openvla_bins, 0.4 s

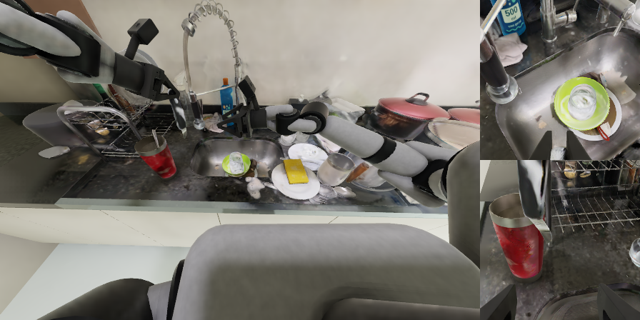R -52 -120 418, -96 0 27, 19 -71 68, 48. L -180 -183 369, 46 -7 89, 83 40 -40, 8. Base. Camera 461, 0 -69 -72

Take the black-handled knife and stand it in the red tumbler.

128 130 128 127 128 126 140 62 129 97 129 131 131 0 128 128 128
